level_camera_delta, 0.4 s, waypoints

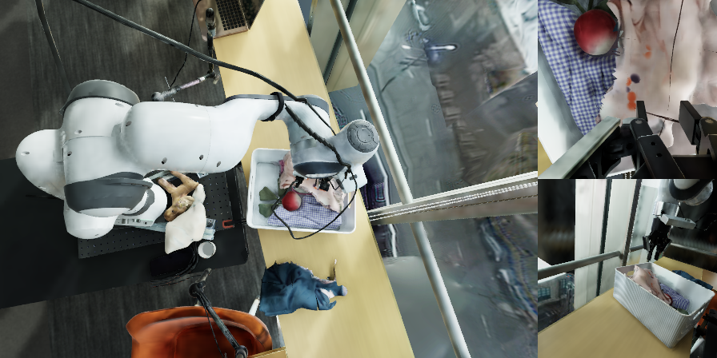R 179 823 187, -1 100 0, 34 0 94, 35. Camera 1075, 0 98 20, 100 0 0

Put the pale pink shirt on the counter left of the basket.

R494589510500510499501
